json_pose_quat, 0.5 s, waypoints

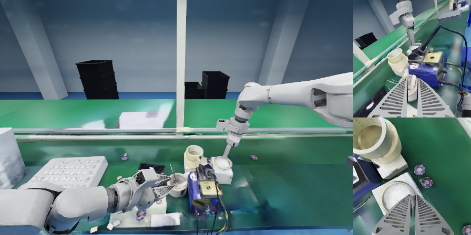R 480 -243 105, 7 11 -99, 85 -53 0, 8. L 261 52 164, 60 -61 -52, -79 -51 -33, 24. Base. Camera -123 27 652, 89 0 -46, 0 -100 0
{"right": {"position": [0.480, -0.243, 0.105], "rotation": [0.030, -0.873, -0.482, -0.060], "gripper": 0.008}, "left": {"position": [0.261, 0.052, 0.164], "rotation": [0.097, 0.722, -0.486, 0.483], "gripper": 0.024}, "base": [0.000, 0.000, 0.000]}

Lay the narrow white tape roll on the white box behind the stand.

{"right": {"position": [0.480, -0.242, 0.100], "rotation": [0.037, -0.875, -0.479, -0.061], "gripper": 0.005}, "left": {"rotation": [0.099, 0.725, -0.485, 0.478], "gripper": 0.025}}
